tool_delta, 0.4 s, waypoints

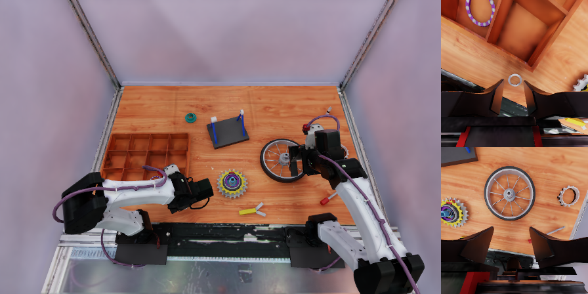R 279 786 392, -11 78 62, 99 0 17, 87. L -163 906 301, -26 87 43, 87 2 49, 49. Camera 936, -2 86 51, 100 2 0

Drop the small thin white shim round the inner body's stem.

R500500500500500500501 L492502512500500499499
